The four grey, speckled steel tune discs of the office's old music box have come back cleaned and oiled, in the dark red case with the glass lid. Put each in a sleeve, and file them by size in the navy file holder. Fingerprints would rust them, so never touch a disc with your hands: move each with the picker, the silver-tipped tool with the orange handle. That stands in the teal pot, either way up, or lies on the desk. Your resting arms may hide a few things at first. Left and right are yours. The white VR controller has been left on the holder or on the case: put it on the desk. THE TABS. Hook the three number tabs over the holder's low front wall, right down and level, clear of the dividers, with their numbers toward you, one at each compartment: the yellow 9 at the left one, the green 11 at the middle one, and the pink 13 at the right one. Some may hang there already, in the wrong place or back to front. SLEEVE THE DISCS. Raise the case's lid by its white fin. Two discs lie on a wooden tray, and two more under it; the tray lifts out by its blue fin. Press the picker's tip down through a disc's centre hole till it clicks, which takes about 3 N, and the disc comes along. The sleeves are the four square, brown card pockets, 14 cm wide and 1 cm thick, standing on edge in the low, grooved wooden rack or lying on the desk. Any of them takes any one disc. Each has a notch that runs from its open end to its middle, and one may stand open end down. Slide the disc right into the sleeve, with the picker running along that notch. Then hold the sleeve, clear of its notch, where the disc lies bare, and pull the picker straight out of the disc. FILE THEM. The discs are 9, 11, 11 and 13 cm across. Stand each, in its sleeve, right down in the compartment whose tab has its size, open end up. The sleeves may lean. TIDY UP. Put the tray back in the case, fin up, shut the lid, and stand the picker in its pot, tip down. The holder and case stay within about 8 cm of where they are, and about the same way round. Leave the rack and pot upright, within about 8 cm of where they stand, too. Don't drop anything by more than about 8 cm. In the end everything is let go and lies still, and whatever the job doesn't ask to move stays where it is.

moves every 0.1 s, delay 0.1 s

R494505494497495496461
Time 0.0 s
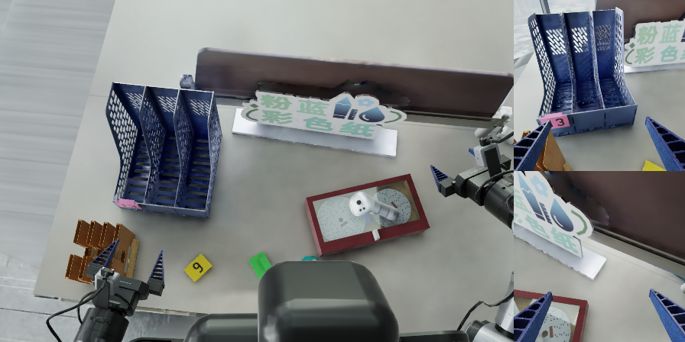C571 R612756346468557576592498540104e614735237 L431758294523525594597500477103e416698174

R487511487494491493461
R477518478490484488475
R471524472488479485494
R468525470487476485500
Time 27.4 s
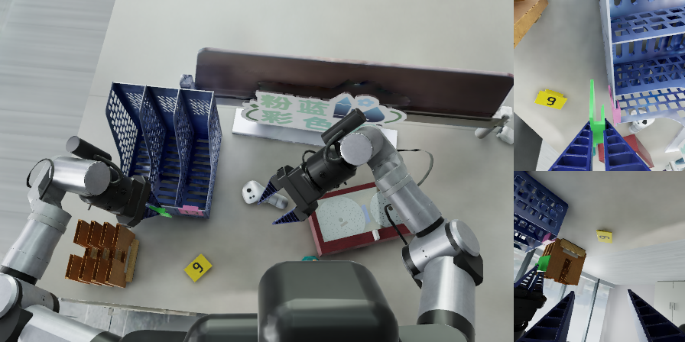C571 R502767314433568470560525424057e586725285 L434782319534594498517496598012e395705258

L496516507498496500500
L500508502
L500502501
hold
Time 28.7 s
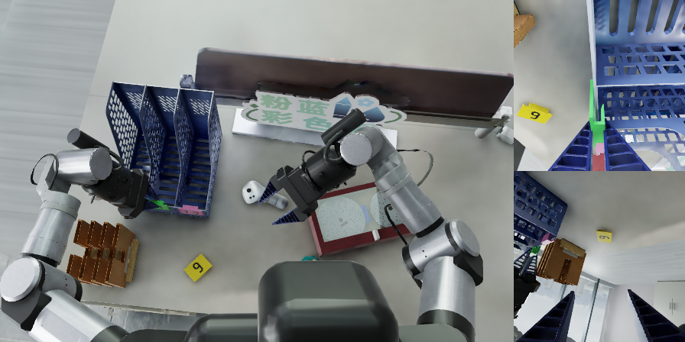C571 R502767314433568469560525424057e586725285 L432791325534594496511500599012e401711265

L501510500
L501508500
L500504500
L500502500
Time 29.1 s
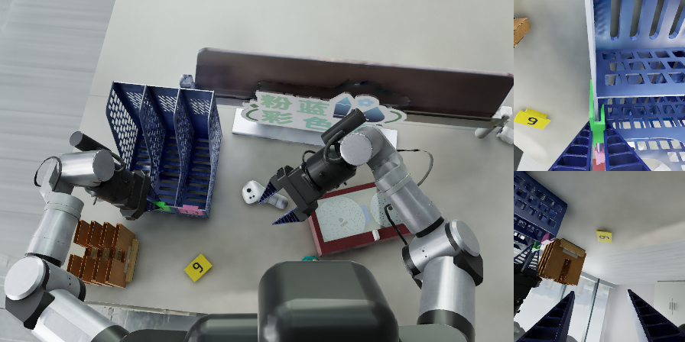C571 R502767314433568469560525424057e586725285 L432794325534594496510500599012e402713265

hold
hold
hold
L501501500500501500517
L501501500500501500517
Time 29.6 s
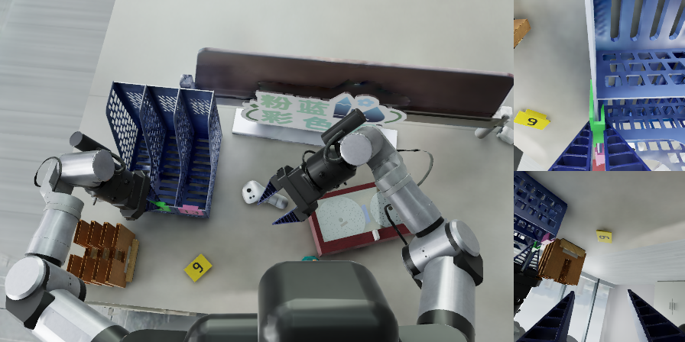C571 R502767314433568469560525424057e586725285 L432794325534594496511500599015e402713266

L500500500500500500512
hold
hold
hold
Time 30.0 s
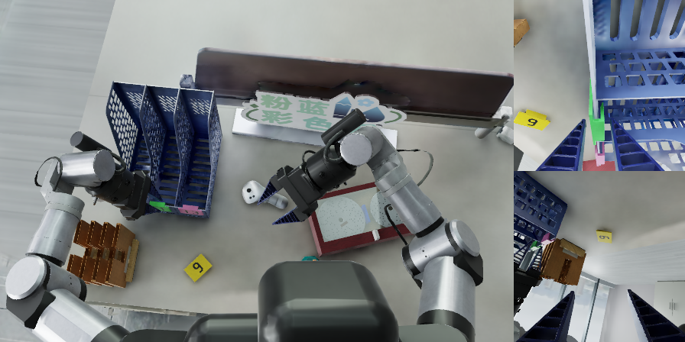C571 R502767314433568469560525424057e587725285 L432795325534594496511500599028e402713266

R513502499507496499468 L500490499
R527505498514493497468 L500480499
R548509497522488493481 L500474501
R560510495529484491500 L500474501
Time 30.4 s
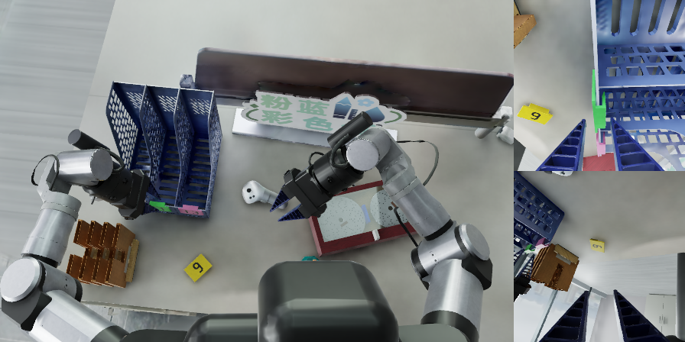C571 R510769313439575475567532433027e593724283 L432790325534594496511500599028e401711265

R565511495530482489500 L500484501
R563510494528480487500 L500495501
R564510494526479485500
R564510494525478485500
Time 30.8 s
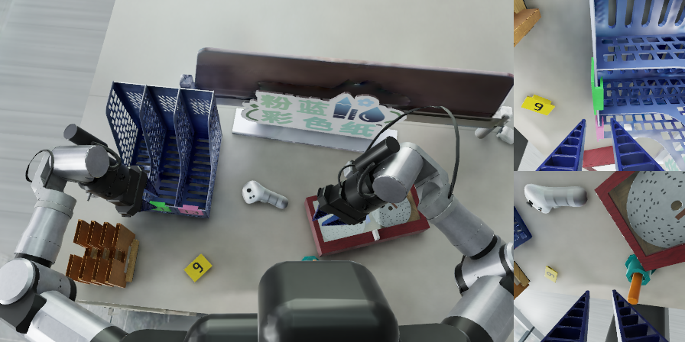C571 R537774310459591495588537470026e611718273 L432785325534594496511500599028e399708265

R564511493523478483500
R564510493522478481500
R559513493518478481500
R554517491515480481500e520485469
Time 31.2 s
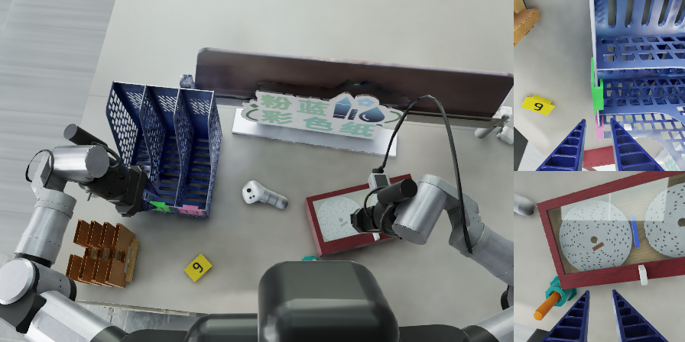C571 R564779308484597517598515510026e624710260 L432785325534594496511500599028e399708265

R530519493508489489500e509500479
R507519494501497498500
R499511499
R501504499
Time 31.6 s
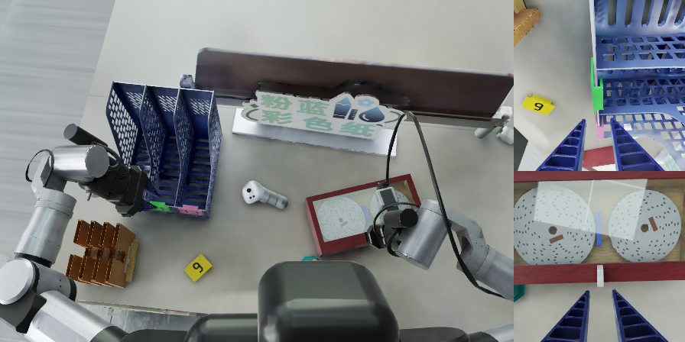C571 R575786306494597525597500524026e628708253 L432785325534594496511500599028e399708265

hold
hold
R500508501500500500494
R500517502501500500494
R499520499
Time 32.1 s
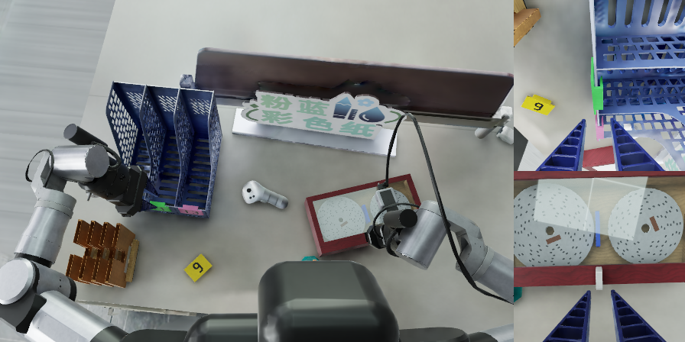C571 R575789306494596526597500524022e628709252 L432784325534594496511500599028e399708265

R499518498
R500517499
R500517499
R500510499
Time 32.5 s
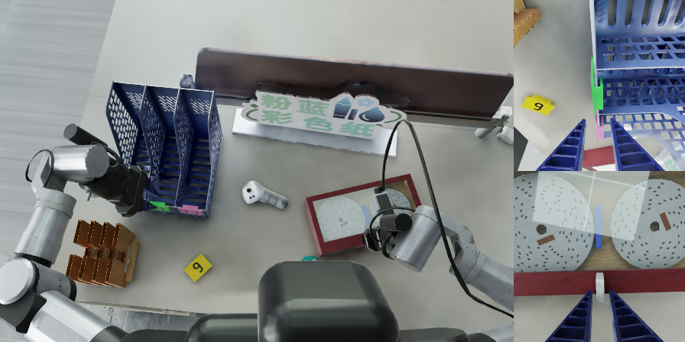C571 R575796306494596526597500524020e626713251 L432784325534594496511500599028e399708265

R499503499
hold
hold
R500500500500500500479
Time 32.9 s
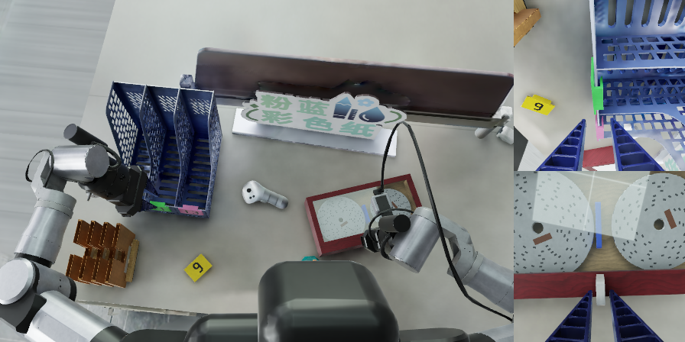C571 R575798306494597526597500524020e626715251 L432785325534594496511500599028e399708265

R500500500500500500479
R500500500500500500493
R500500500500500500493
R500500500500500500493
hold
R500493502500500500504
R499486503
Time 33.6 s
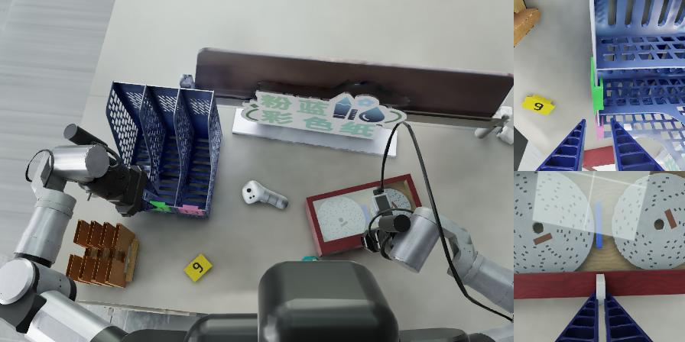C571 R575798306494597525597500524008e626714251 L432785325534594496511500599028e399708265

R498475507
R498468509502500500500
R496466513503500500500
R496467516503500501500
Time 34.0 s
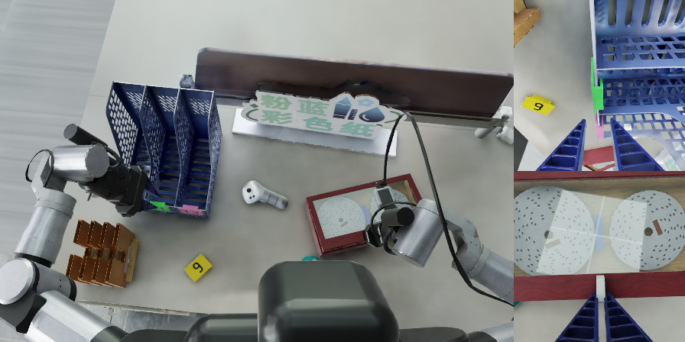C571 R574788308494596526597500523008e627710254 L432785325534594496511500599028e399708265

R495469520503500501500
R494469522503500500500
R493472525503500501500
R492474528503500501500
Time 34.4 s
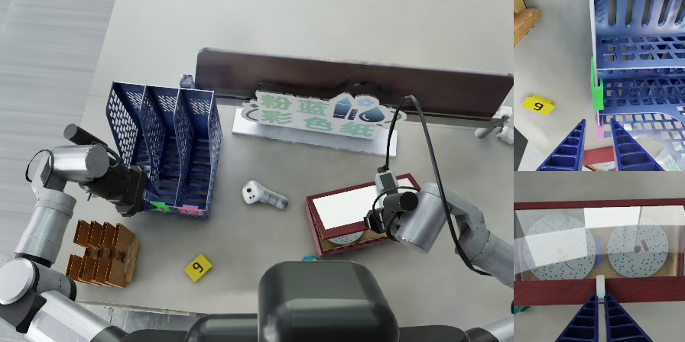C571 R572777315494596528597500523008e626707259 L432785325534594496511500599028e399708265

R494480524e492502514
R495484520503500501500
R497491511
R498495506
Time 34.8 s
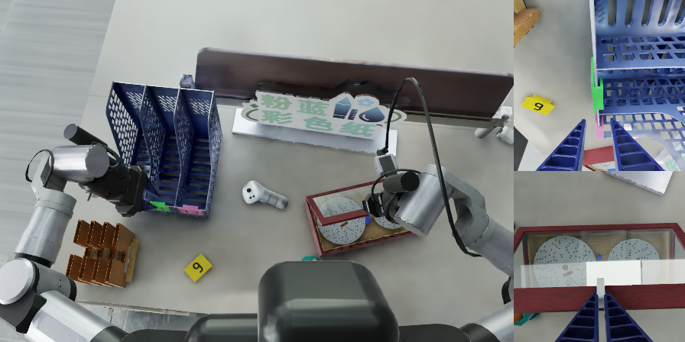C571 R571770322493595530597500523008e623707264 L432785325534594496511500599028e399708265

R499497503
R499497503
R499497503
R499497503
R499497502
R500498502
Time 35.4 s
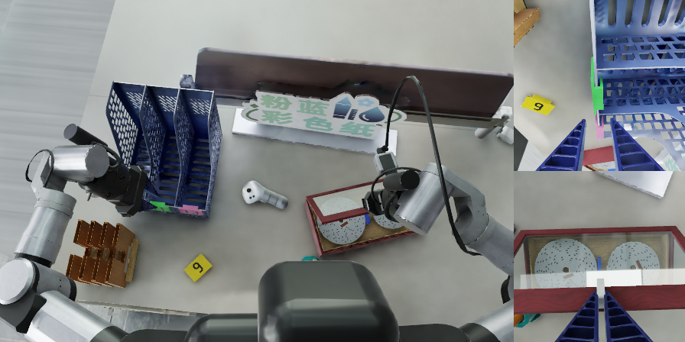C571 R570770323493595530597500523008e623707265 L432785325534594496511500599028e399708265

hold
hold
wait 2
R498496507500500500508
R496493514
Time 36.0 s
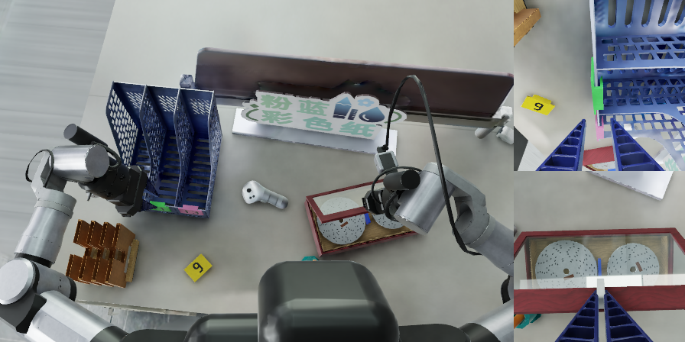C571 R570769324493595531597500523008e623707266 L432785325534594496511500599028e399708265

R493491526501500500500
R491492533502500500500
R490496537
R489500537501500501500
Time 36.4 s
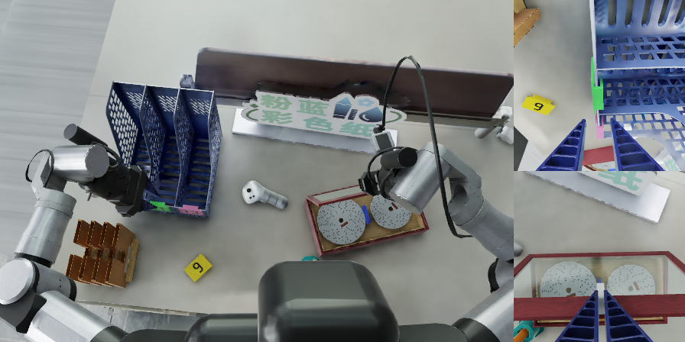C571 R567765336492594534597499524008e618707273 L432785325534594496511500599028e399708265

R490505536
R490508535501501500500
R492511528
R494512520
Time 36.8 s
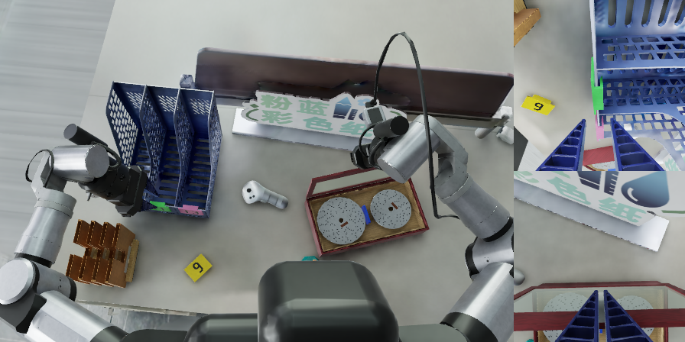C571 R564765352492593536597500524008e610709281 L432785325534594496511500599028e399708265

R496510513
R498509508
R499507502
R500506499
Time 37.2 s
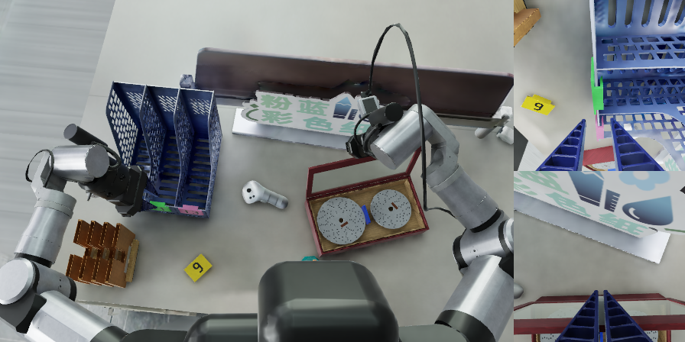C571 R562767358492593537597500523008e605709284 L432785325534594496511500599028e399708265

R500505497
R500505497
R500505497
R500505497
R500504497
R501504497
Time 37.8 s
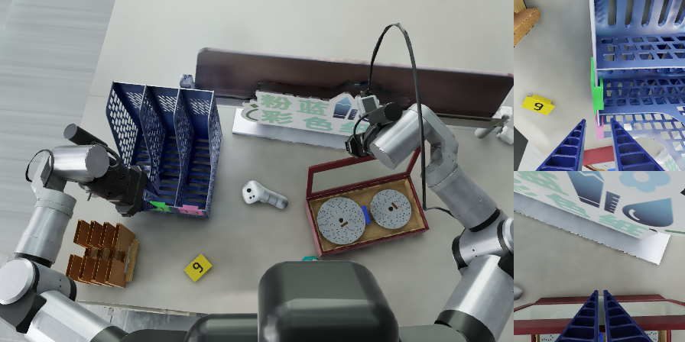C571 R562767358492593537597499523008e605709285 L432785325534594496511500599028e399708265

R501504497499500500522
R500504497499500500522
R500501499500500500513
hold
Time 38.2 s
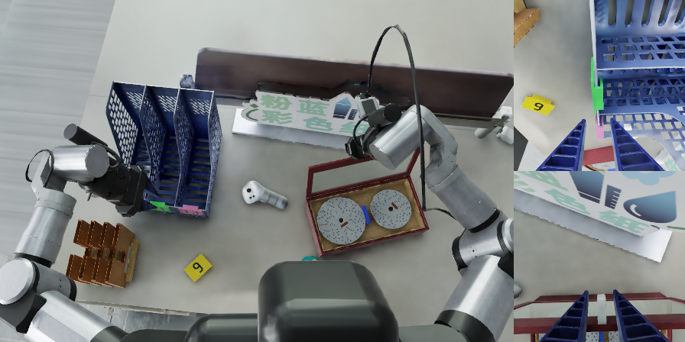C571 R562768357492593536597500523029e605709284 L432785325534594496511500599028e399708265

hold
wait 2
R501490501501500500510
R501481501501500500510
R495468496500505502506
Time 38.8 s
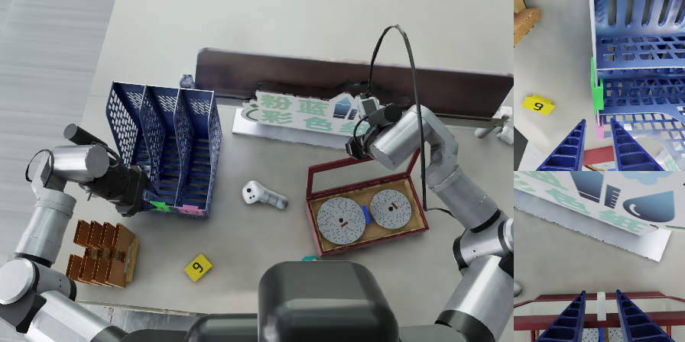C571 R563766357492593536597499523036e605709285 L432785325534594496511500599028e399708265

R491462489499511503500
R483471475498520504500
R478484462495529505500
R476496454492530504500e492494507
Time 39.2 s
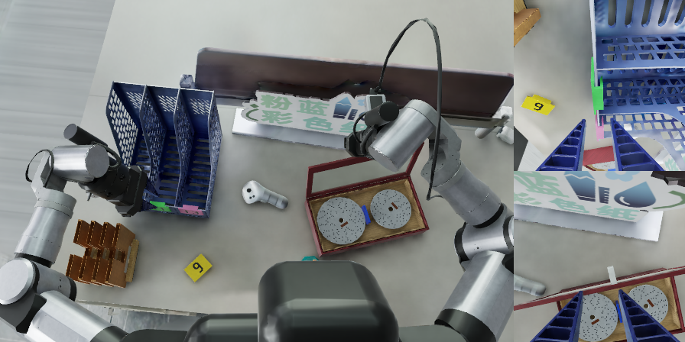C571 R558755349497594534600505498039e604705287 L432785325534594496511500599028e399708265

R479500453490530502500e491491508
R485507450489530499500
R483510448489530500500
R484514447490530500500
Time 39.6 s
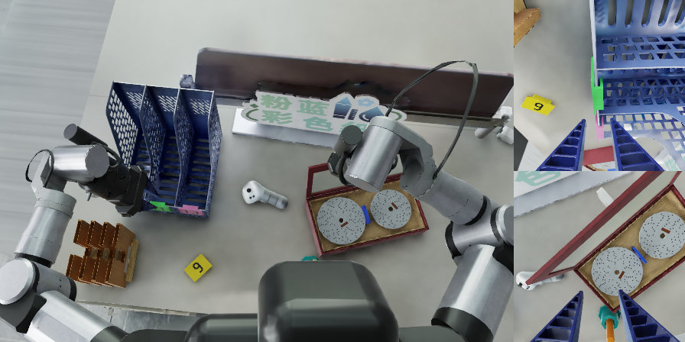C571 R549756329506598519587504451039e600704290 L432785325534594496511500599028e399708265

R486517448491530498500
R485521447492531499500e495504501
R484523447493531500500
R483526449496531503500
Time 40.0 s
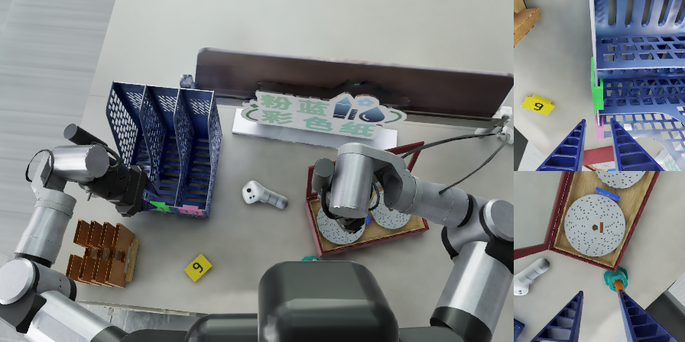C571 R542764307511599502553496415039e598705290 L432785325534594496511500599028e399708265

R481528450498531506500
R483531459501526507500e511513488
R485533466502521507500e512508488
R495527481501511503500
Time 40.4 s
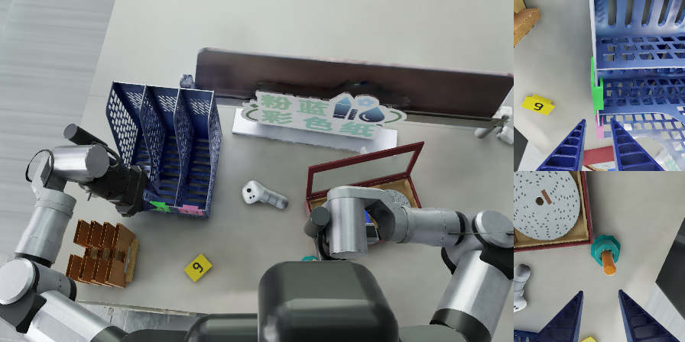C571 R534776291502600499512499401039e600713286 L432785325534594496511500599028e399708265

R499521491
R500511499
R500504498e501495502
Re501493503
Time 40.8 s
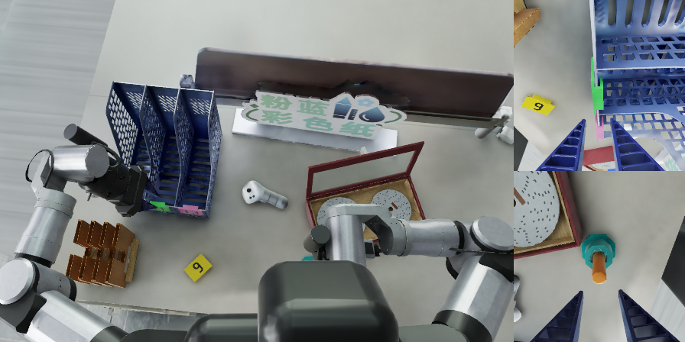C571 R533783287500600500506500400039e602716284 L432785325534594496511500599028e399708265

hold
hold
hold
R501506501500499500500
R502511501501498501500
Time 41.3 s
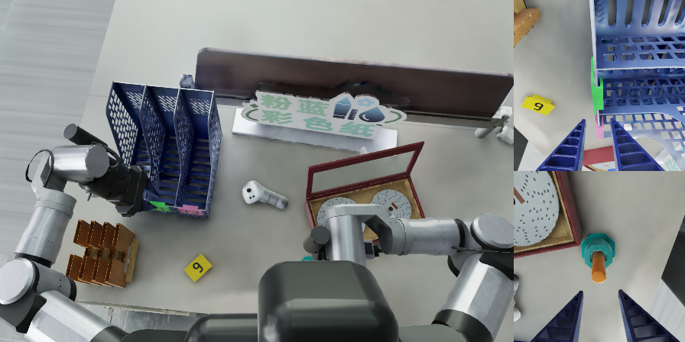C571 R533783287500600500507500400039e602715284 L432785325534594496511500599028e399708265

R503517500
R502520500
R501521500e501503498
R500519499e500503498
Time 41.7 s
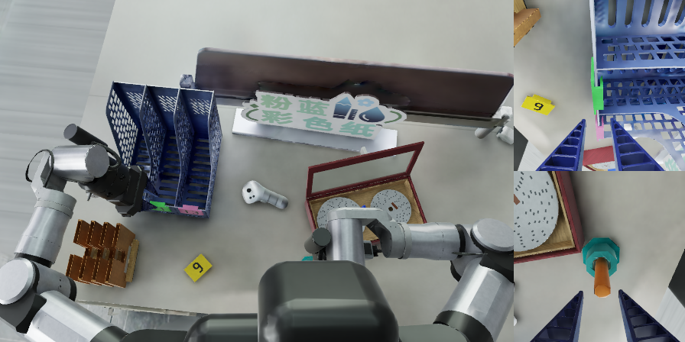C571 R533790288499600501508501400039e603717282 L432785325534594496511500599028e399708265

R501518500
R500518499
R500515498
R500511499
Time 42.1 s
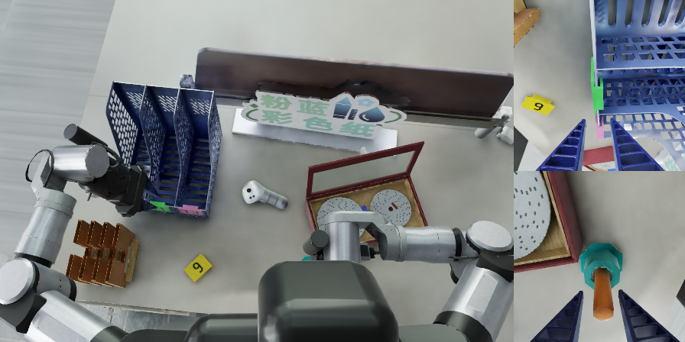C571 R534797288499600501508501400039e603719281 L432785325534594496511500599028e399708265

R500505499
R500502499
hold
hold
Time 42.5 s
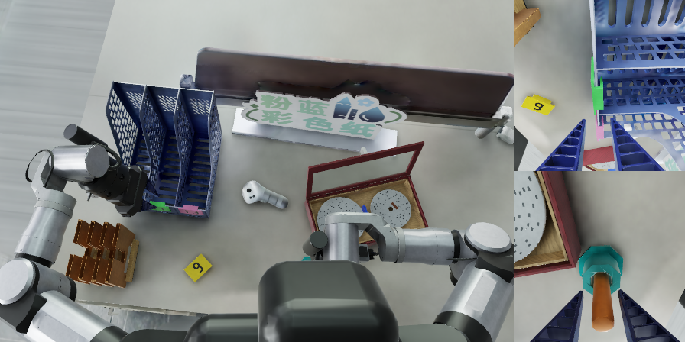C571 R534799288499600501508501400039e603720280 L432785325534594496511500599028e399708265

R499500500500499500460
R499500500500499500460
R499500500500500500475
R500500500500500500483
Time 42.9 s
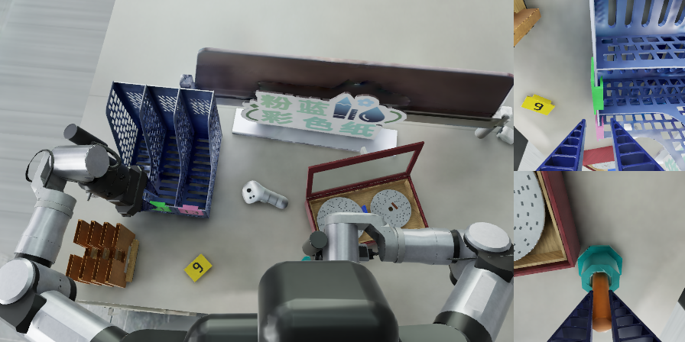C571 R534799288499600500508500400018e602720281 L432785325534594496511500599028e399708264

R500500500500500500483
R500500500500500500483
R500493500 L496492491500493499500
R500486500 L491485482500487499500
R499474502 L482478468500477499500
R499467502 L482473458501470497500
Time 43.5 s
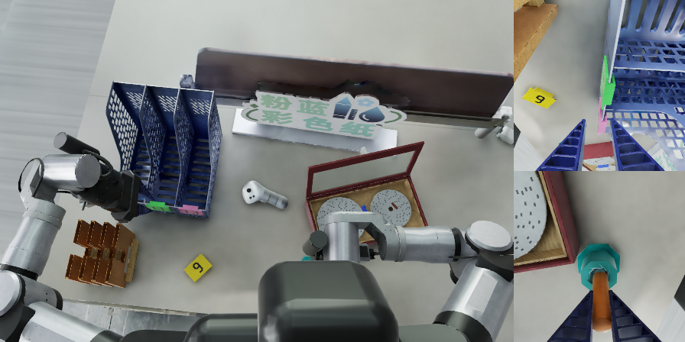C571 R534795287500600500508500400018e603718281 L429780320536593502495500600028e394703256

R506462507500506500490 L480478455501471498500
R507476507500506500490 L490489469499483499500
R509475511500508500490 L492495477499488500500
R507483505499506500490 L493493482500487499500
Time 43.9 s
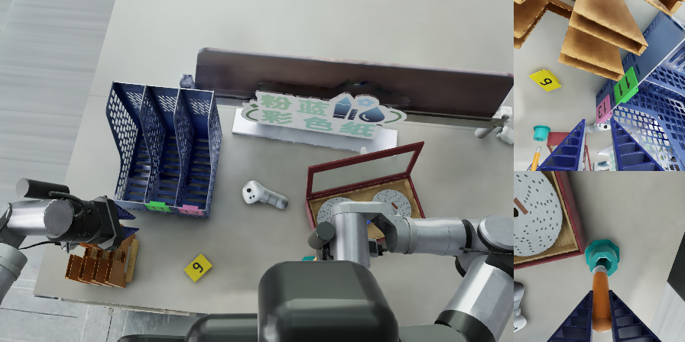C571 R536783289500600499501499400018e605712283 L423772308536592516461500592028e387683235

R502492507 L495498482499491501500e500500475
R514493519501513499490 L495496473500483499500e501526444
R514493519500513499490e510483500 L495494480501485498500
R521489531501519498490e512479499 L490492472501480499500
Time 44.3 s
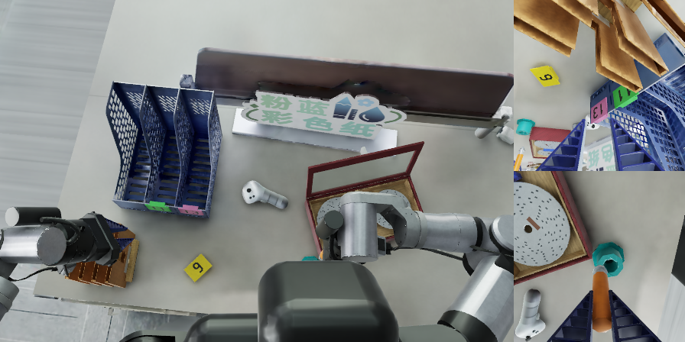C571 R540779293500600499489499401018e608708283 L420770300533591523443500582028e388681221

R526493542501526498490 L487492466503471498500
R530496556503531499490 L488495455503468497500
R524508547501527501490 L488496458505468498500
R520517539500523502490 L488498458506468498500
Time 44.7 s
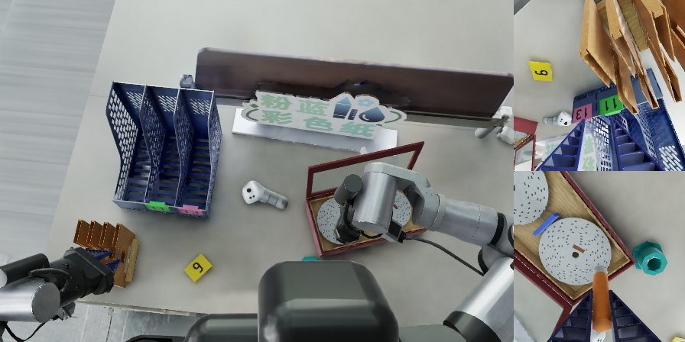C571 R550778310502600500455501411018e612703281 L414768286523589539415500552028e397686194

R512520520500513501490 L489503461507469498500
R504518506500504501490 L489507464507469498500
R500511498 L496511482504482498500
R501504499 L501513500501495499500
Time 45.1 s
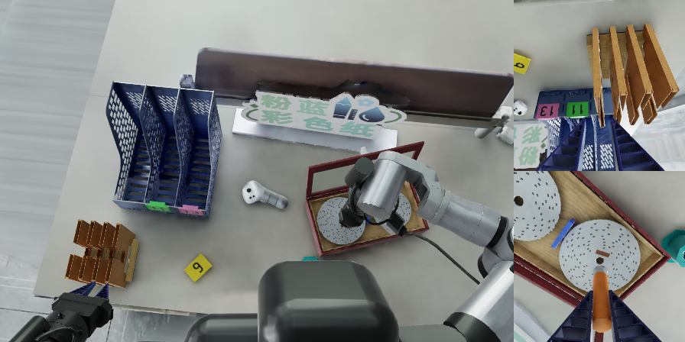C571 R554784318500600500441500419018e612705280 L408770271506585553401500511028e418688172

L502507506
L501502502
hold
hold
